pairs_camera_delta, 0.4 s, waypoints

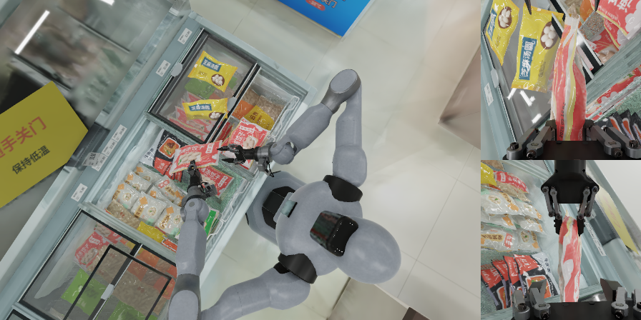R -91 -25 1106, -92 0 39, -29 -68 -67, 69. L -221 7 1131, -17 -65 74, 27 70 67, 27. Camera 1627, 2 -10 -99

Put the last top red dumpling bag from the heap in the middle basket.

R: position x=+53 y=-37 z=+22 rotation rx=+6.7 ry=-3.3 rz=-7.8 grip=+1 | L: position x=+1 y=+63 z=+42 rotation rx=-7.0 ry=-7.5 rz=+25.5 grip=-27
